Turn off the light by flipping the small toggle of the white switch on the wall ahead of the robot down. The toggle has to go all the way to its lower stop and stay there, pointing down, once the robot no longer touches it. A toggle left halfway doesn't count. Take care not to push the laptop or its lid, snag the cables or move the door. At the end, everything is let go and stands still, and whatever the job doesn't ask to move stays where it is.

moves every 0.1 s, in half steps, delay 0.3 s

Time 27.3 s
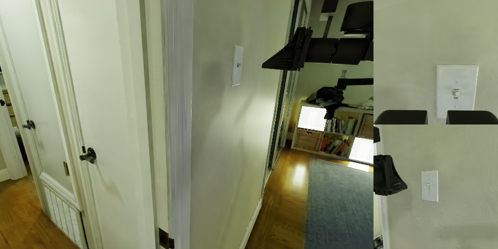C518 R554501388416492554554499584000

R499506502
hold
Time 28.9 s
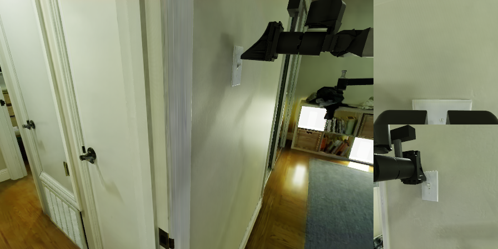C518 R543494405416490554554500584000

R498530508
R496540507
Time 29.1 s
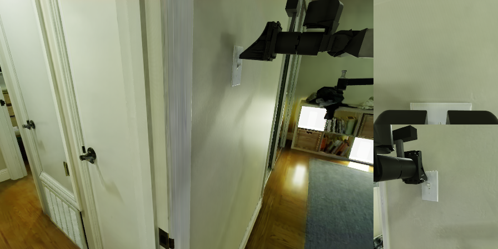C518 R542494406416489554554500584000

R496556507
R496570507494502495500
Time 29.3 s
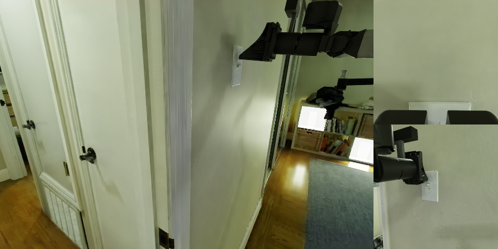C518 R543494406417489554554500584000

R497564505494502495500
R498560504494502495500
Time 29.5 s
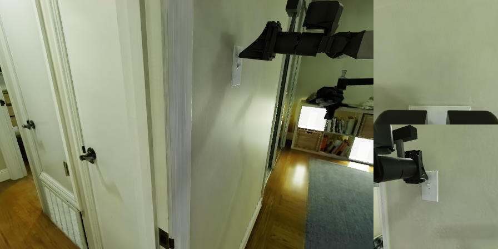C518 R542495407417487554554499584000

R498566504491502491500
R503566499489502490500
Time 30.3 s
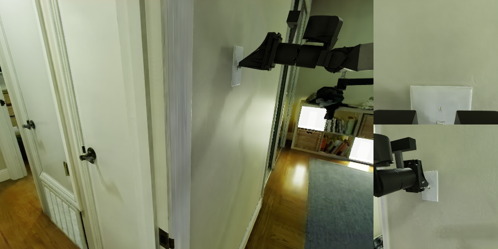C518 R544501405416486552553499585020

R541448453505504503514
R542438451505504503500
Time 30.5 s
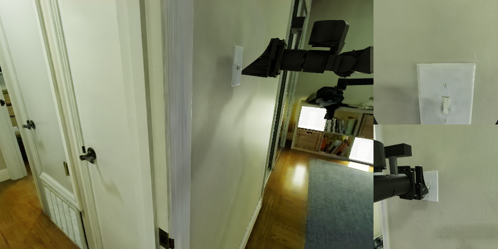C518 R547507400415493553553502585060

R543438450504504502500
R535456461
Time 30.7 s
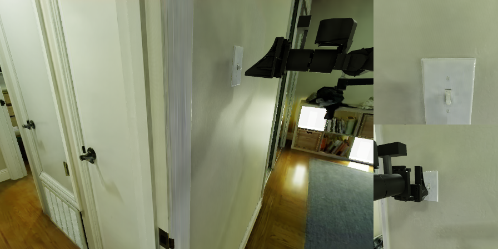C518 R550504397415492553553502585075

R524472474
R514492485
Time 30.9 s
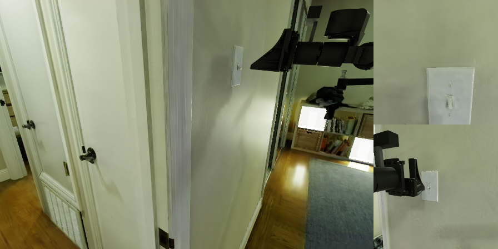C518 R552500394415491553553501585075

R512508490
R512508490
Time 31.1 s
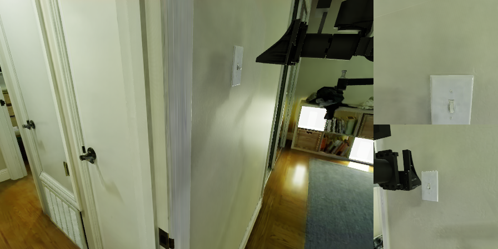C518 R554496392416489552553501585075

R512508490
R509498491
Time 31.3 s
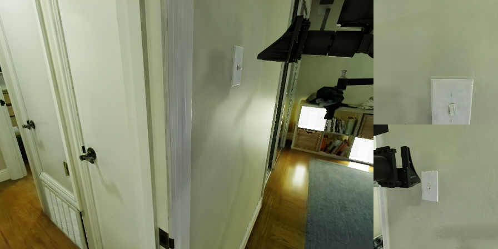C518 R554495392416488552553500585075

R506488492
R505484494
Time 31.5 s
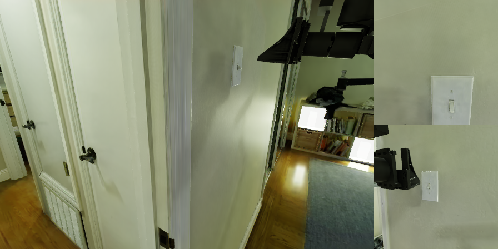C518 R554497392416490553553501585075

R504492497
hold
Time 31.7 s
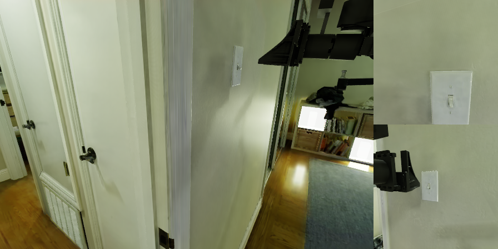C518 R555498391416491554554501584075

R497508501
R497508501
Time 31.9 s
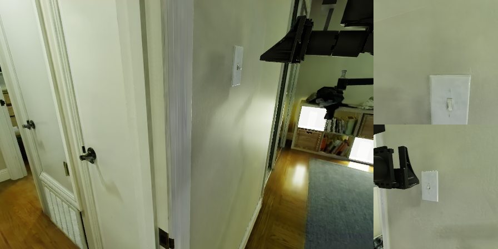C518 R556495391417490554555501584075

R497506501
R497506501
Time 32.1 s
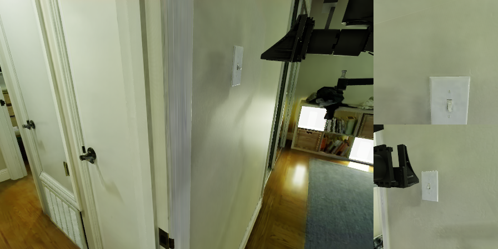C518 R556495391417490554555501584075

R497506501
R497506501
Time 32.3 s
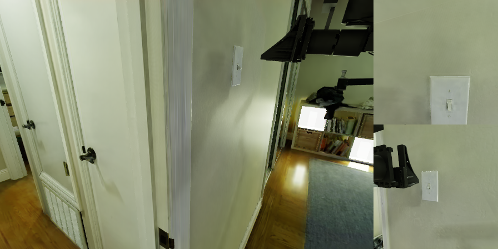C518 R556495391417490554555500584075

R497506501
R497506501
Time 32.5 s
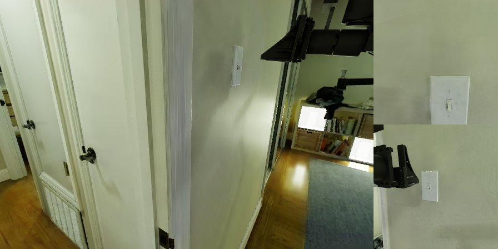C518 R556495391417490554555500584075

R497506501
R497506501
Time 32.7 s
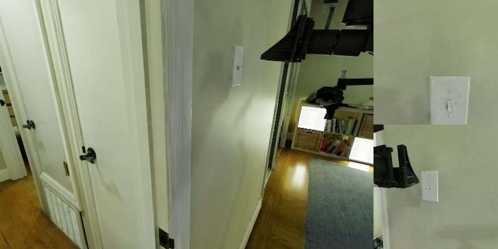C518 R556495391417490554555500584075

R497506501
R497506501
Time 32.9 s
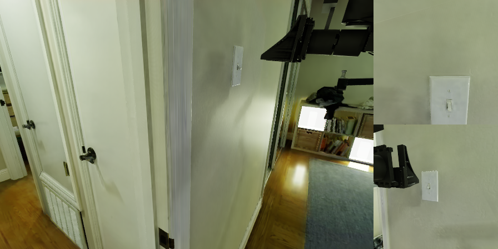C518 R556495391417490554555500584075

R497506501
R497506501
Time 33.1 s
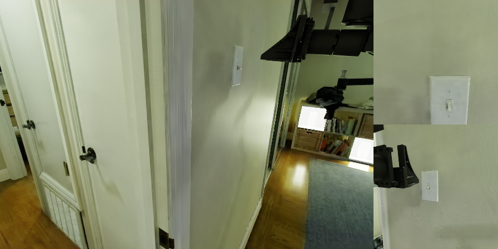C518 R556495391417490554555500584075

R499506502
R497506501
R497504501
R499504502
R499504502
done
